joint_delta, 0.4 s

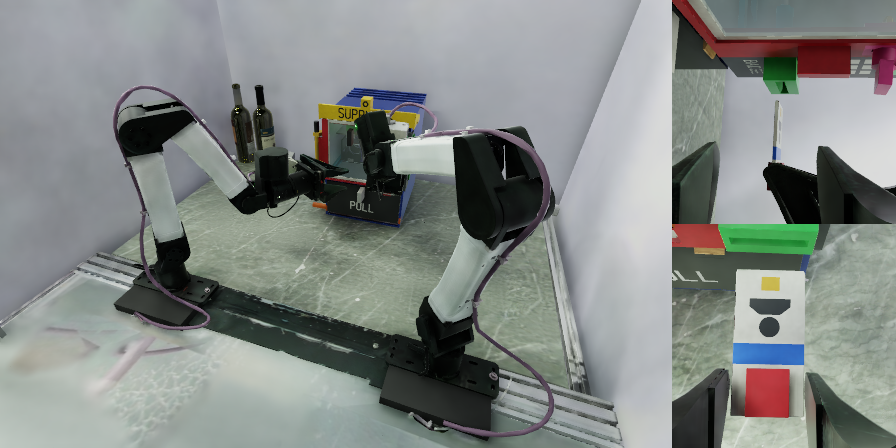R joints 44 79 56 -16 34 22, 328 -111 188, 86 3 -51, 5 -100 2, 33. L joints -43 92 30 58 -14 -86, 331 14 187, 88 -47 -7, 2 -10 99, 45. Camera -447 -266 627, 77 29 -58, 35 -94 0

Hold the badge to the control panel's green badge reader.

R478531543467478500467 L500500500500500500501
